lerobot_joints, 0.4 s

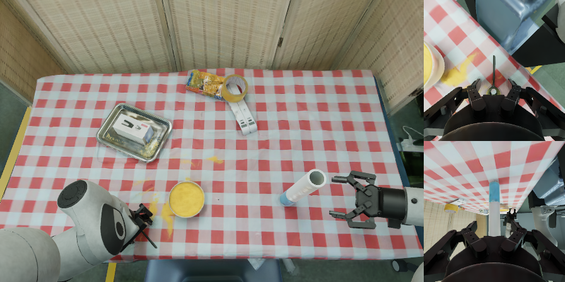R joints 2 15 -49 -139 57 88 -25, 360 -355 169, 22 89 -41, -97 24 0, 85. L joints -7 2 0 -167 -33 157 112, 281 206 21, -18 -19 -97, -73 69 0, 67. Camera 231 -42 878, 38 2 -92, 0 -100 -2
{"right_j1.pos": 1.6, "right_j2.pos": 15.2, "right_j3.pos": -48.5, "right_j4.pos": -139.0, "right_j5.pos": 57.0, "right_j6.pos": 88.0, "right_j7.pos": -24.6, "right_grip.pos": 100, "left_j1.pos": -7.4, "left_j2.pos": 2.5, "left_j3.pos": 0.3, "left_j4.pos": -166.7, "left_j5.pos": -32.5, "left_j6.pos": 156.7, "left_j7.pos": 112.5, "left_grip.pos": 79}

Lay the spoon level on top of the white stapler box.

{"right_j1.pos": 1.6, "right_j2.pos": 15.2, "right_j3.pos": -48.6, "right_j4.pos": -139.0, "right_j5.pos": 56.9, "right_j6.pos": 88.0, "right_j7.pos": -24.6, "right_grip.pos": 100, "left_j1.pos": -8.0, "left_j2.pos": 1.9, "left_j3.pos": -0.8, "left_j4.pos": -167.7, "left_j5.pos": -34.2, "left_j6.pos": 157.5, "left_j7.pos": 112.1, "left_grip.pos": 10}
